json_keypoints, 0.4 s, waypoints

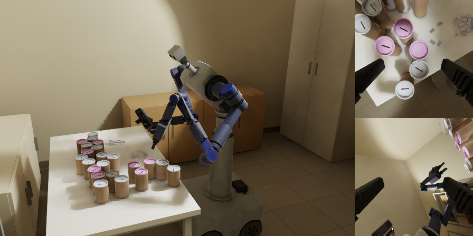R 567 -37 240, 41 82 40, -37 55 -74, 82. L 580 364 227, 33 -19 -93, -52 -86 -1, 82. Base. Camera 993 1877 949, -32 -88 -34, -94 34 0
{"right": {"points": [517.3, -135.2, 192.1, 585.6, -65.3, 278.3, 547.7, -8.9, 202.4]}, "left": {"points": [540.4, 386.3, 338.5, 553.3, 320.0, 227.0, 605.9, 407.4, 227.8]}, "base": [0.0, 0.0, 0.000]}

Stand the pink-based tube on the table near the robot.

{"left": {"points": [651.5, 446.5, 235.8, 650.4, 384.7, 121.0, 708.2, 468.7, 120.5]}}
